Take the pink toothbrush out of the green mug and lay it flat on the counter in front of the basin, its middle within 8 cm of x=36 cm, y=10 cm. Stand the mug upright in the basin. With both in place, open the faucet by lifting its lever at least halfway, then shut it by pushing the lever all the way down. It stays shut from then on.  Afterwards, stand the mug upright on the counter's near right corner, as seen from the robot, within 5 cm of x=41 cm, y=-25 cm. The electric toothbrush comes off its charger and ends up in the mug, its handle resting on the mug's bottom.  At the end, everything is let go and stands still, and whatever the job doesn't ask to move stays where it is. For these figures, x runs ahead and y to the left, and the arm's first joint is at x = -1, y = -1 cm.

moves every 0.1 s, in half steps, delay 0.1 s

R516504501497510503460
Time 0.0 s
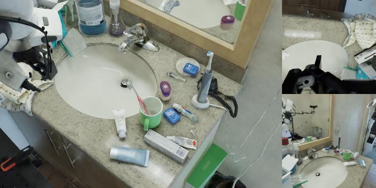C553 R428649380483595527415472546088e369565267

R532508504493520508460
R557514505490532514460
R573516508486542517461
R582520513485548521471
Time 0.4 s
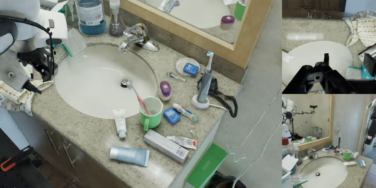C553 R433651379483595525422471556055e370562272

R585520516483550520481
R585522518483552522491
R582520519483552522500
R580520518485552523500
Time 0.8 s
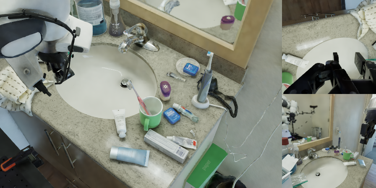C553 R445654380480595522441470575035e377557283

R578518518485552523500
R577518515485552523500
R575516515484552524500
R572516512484552524500
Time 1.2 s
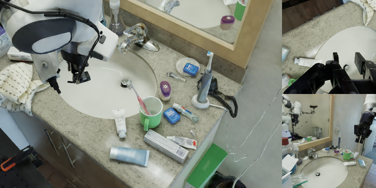C553 R456657382477595521464472589035e385554294

R572514512484552526500
R572514512484552526500
R571514513484552526500
R571516513484552526500
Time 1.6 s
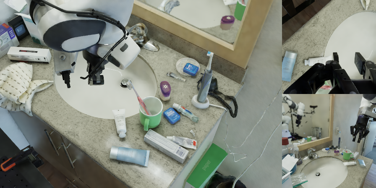C553 R467659383473594520491477597035e394553304

R573518514482552526500
R573522514482552524500
R575524515484552524500
R576528517484552524500
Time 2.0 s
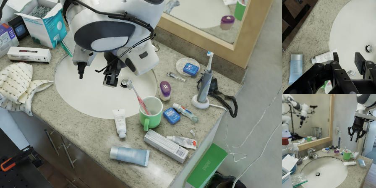C553 R478663384469593520517485597035e404555312

R578530518484552526500
R574534518484548524500
R565534520487542523500
R555530519488534519500
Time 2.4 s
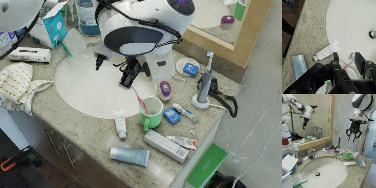C553 R489668386465591521541494591035e414559320

R537520516491526514500
R528516513494520513500
R519510512496518511500
R514508509497516510500
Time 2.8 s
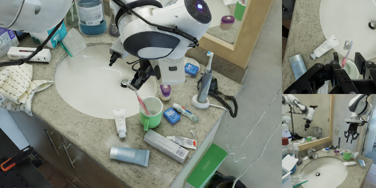C553 R495673388463590521550500587035e421562325

R512508508497514510500
R510508507497512510500
R508508507497512510500
R508508507497512510500
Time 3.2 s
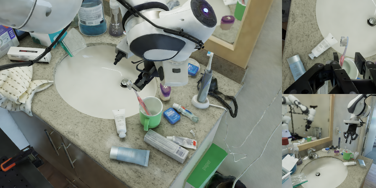C553 R497675389463590522554502584035e423564327

R507506504498512508500
R503502503500510506500
R499496502500508506500
R498494501500506506500
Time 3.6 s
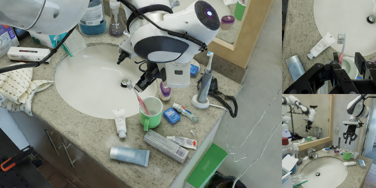C553 R499677389462590522556504583035e425565329

R496492501501506504500
R496492501501504504500
R494494500
R496494499
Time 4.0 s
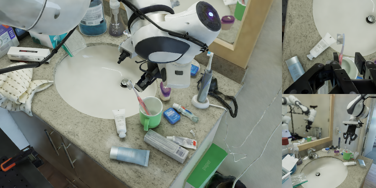C553 R499676390461589523558504582035e425565329

R496496499
hold
hold
hold
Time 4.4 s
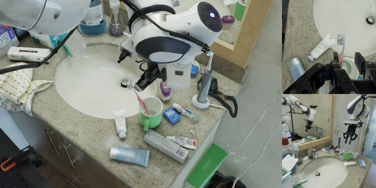C553 R498676389461589523558505581035e426566329

R498520501
R497542503
R495562503
R494574505
R496574505
R496564505501494496500
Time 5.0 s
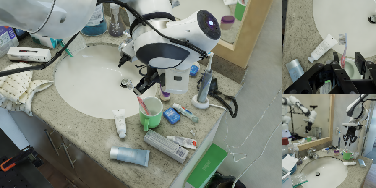C553 R497683390459588523559507580035e427567331

R496552505502494494500
R498540508504494493500
R498534508504494493500
R496530507504494493500
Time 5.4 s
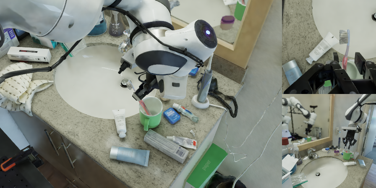C553 R497688390459588522559508581035e429569333

R496530505504494493500
R496532505504494493500
R496530505504494495500
R496526505504494495500
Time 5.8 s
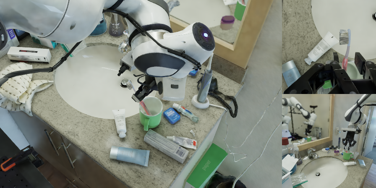C553 R496691390459588521558508581035e430570333

R499520504504494493500
R499516504504494493500
R499514504504496493500
R499512504504496493500
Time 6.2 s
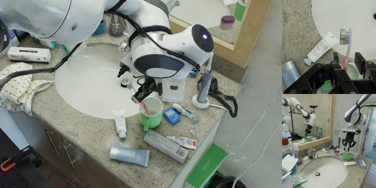C553 R496692390459589521558508581035e430570334

R498510501504496495500
R496506501
hold
hold
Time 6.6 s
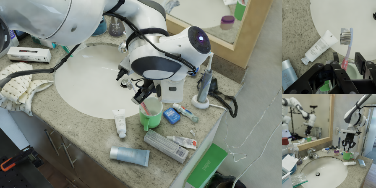C553 R496694391460589522557505582035e430570334

R501494498
R501492498
R501494498
R499494498
R499496498
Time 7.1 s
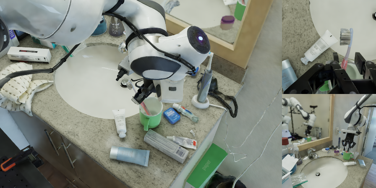C553 R496694391461589522557505582035e430570334

hold
hold
hold
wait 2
R500500500499500502464
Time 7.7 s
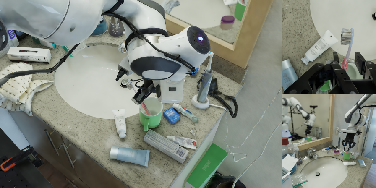C553 R496693391461589522557504582035e430570333

R500500500499500502464
R500500500499500502468
R500500500499500502478
R500500500499500502488
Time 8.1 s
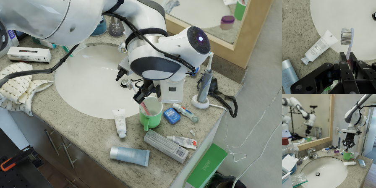C553 R496693391461589522557504582007e430570333

R499500502499500502493
R499500502500500500493
R501500502500500500493
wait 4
R494474506
R488450513499500498493
R477418520492500491493
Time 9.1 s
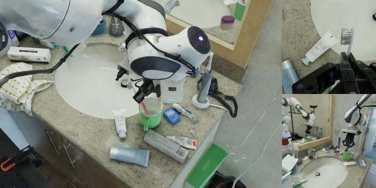C553 R495692391460589522556504583007e428569333

R467396525486502485493
R459388525477502474493
R451392523472502468493
R452412514473502466493
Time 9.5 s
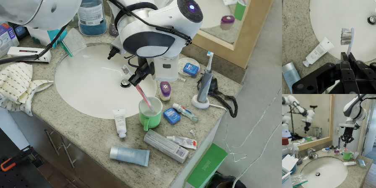C553 R492677397468594515556506582007e421564330

R458430508475502467493
R473462498484504476493
R488486492490504484493
R500504487495504490493
